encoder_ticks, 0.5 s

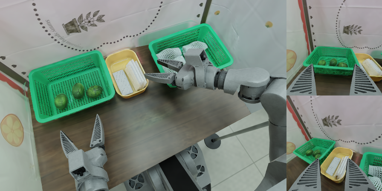R joints -77 -12 13 -163 34 -77 13, 420 -81 224, 72 52 -47, 47 -85 -23, 83. L joints 128 -3 -8 -164 -6 18 -7, 338 249 216, 93 -2 -37, -1 -100 3, 119. Camera 134 108 827, 32 -16 -93, -44 -90 0
1169,1917,2197,194,2429,1177,2191,83,3510,2008,1956,181,1976,2248,1973,119

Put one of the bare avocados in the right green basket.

1395,1802,2078,366,2692,1144,1989,83,3510,2008,1956,181,1976,2248,1973,119
